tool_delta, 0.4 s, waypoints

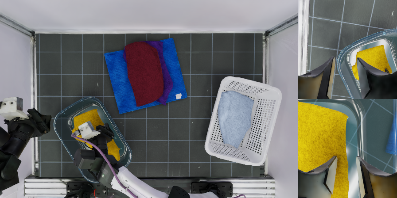R -219 762 -148, -29 68 68, 86 -12 49, 39. L -404 615 -83, -9 80 59, 99 -1 16, 42. Camera 807, 0 100 -2, 100 0 0

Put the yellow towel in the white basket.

R476501517499498498485 L500500500500500500501
